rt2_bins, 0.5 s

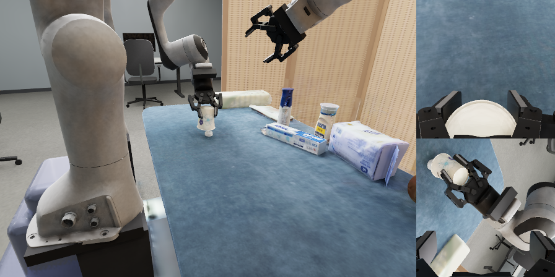R 456 -73 344, -30 78 -55, -56 32 77, 85. L 364 94 99, -12 -72 -68, -98 18 -2, 46. Camera 48 -731 375, 33 86 -39, 93 -36 0

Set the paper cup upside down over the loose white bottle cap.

0 128 128 128 128 128 128 1 128 128 119 128 128 128 117
